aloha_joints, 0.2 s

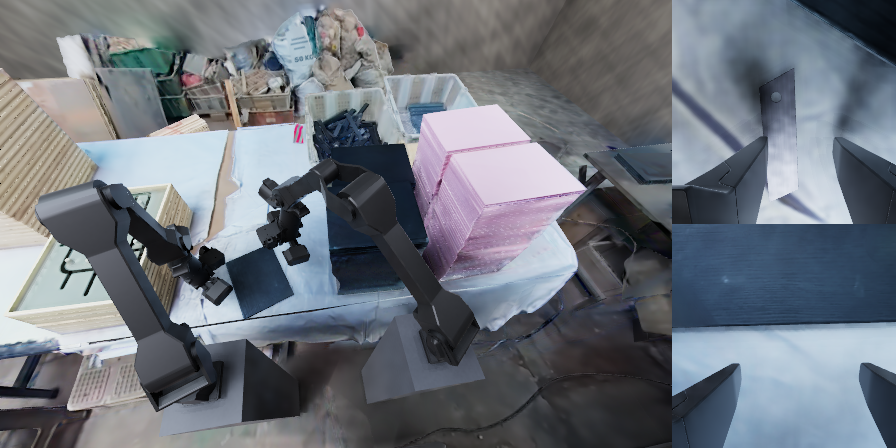R joints 38 144 95 -36 -15 -71, 335 87 83, -10 26 -96, 94 33 -1, 60. L joints 19 133 49 -4 1 59, 274 320 19, 2 -1 -100, -65 -76 -1, 33. Camera -80 -8 766, 58 -9 -81, -14 -99 0
[0.325, 2.325, 0.850, -0.077, 0.023, 1.038, 0.38, 0.665, 2.506, 1.655, -0.632, -0.265, -1.233, 0.70]

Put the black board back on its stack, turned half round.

[0.312, 2.193, 0.663, 0.067, 0.058, 1.172, 0.39, 0.665, 2.506, 1.655, -0.632, -0.265, -1.233, 0.70]
